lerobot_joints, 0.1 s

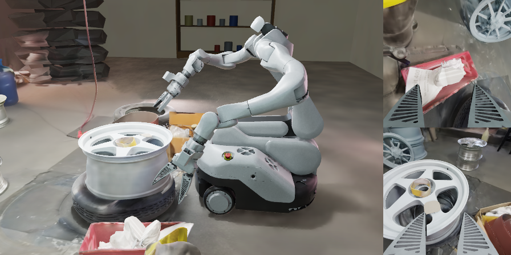R joints -7 -55 -48 -124 102 -52 -46, 576 -58 510, 60 34 -72, 49 -87 -1, 82. L joints 115 65 -42 -106 -142 0 40, 378 626 369, 49 24 -84, 87 -24 44, 118. Camera 109 1775 1073, 14 -93 -34, -99 -15 0
{"right_j1.pos": -6.5, "right_j2.pos": -55.3, "right_j3.pos": -48.3, "right_j4.pos": -123.6, "right_j5.pos": 102.4, "right_j6.pos": -51.6, "right_j7.pos": -46.0, "right_grip.pos": 68, "left_j1.pos": 115.5, "left_j2.pos": 64.6, "left_j3.pos": -42.4, "left_j4.pos": -105.9, "left_j5.pos": -141.8, "left_j6.pos": 0.4, "left_j7.pos": 40.1, "left_grip.pos": 98}

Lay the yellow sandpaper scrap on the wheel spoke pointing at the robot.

{"right_j1.pos": -15.2, "right_j2.pos": -68.1, "right_j3.pos": -41.7, "right_j4.pos": -135.8, "right_j5.pos": 103.5, "right_j6.pos": -42.4, "right_j7.pos": -46.4, "right_grip.pos": 72, "left_j1.pos": 115.5, "left_j2.pos": 64.6, "left_j3.pos": -42.4, "left_j4.pos": -105.9, "left_j5.pos": -141.8, "left_j6.pos": 0.4, "left_j7.pos": 40.1, "left_grip.pos": 100}
